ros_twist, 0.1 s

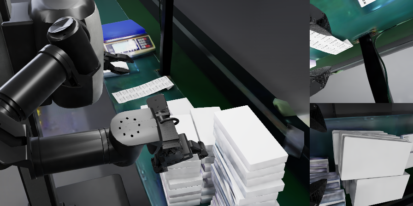R 248 -386 227, 38 39 -84, 93 -17 34, 92. L 303 456 97, 94 -19 -29, 21 -37 91, 63. Camera -41 -1039 926, 25 79 -57, 95 -30 0

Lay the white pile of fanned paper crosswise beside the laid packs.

right_twist: {linear: {x: 0.000, y: 0.000, z: 0.000}, angular: {x: 0.00, y: 0.00, z: 0.00}}
right_gripper: {position: 0.092}
left_twist: {linear: {x: -0.189, y: 0.045, z: -0.038}, angular: {x: -0.75, y: -0.25, z: 0.65}}
left_gripper: {position: 0.062}
